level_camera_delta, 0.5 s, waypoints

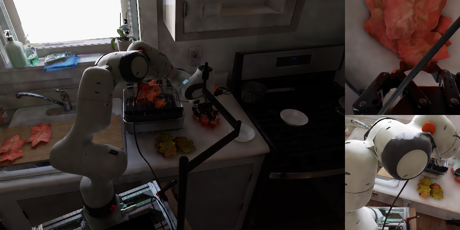R 181 889 1082, 8 99 9, 90 -4 -44, 53. Camera 936, 0 61 79, 100 -1 0

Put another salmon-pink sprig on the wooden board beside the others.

R459384490500478501488
